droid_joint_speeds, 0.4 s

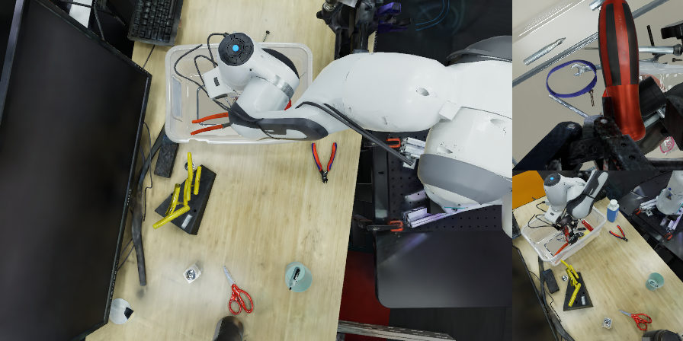R joints -15 37 -10 -106 12 143 -94, 578 -260 62, 0 0 -100, -86 50 0, 44. Camera 544 3 1029, 0 -5 -100, -100 2 -1

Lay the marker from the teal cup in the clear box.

[0.05, -0.26, -0.03, -0.10, -0.07, -0.15, 0.08, 0.50]
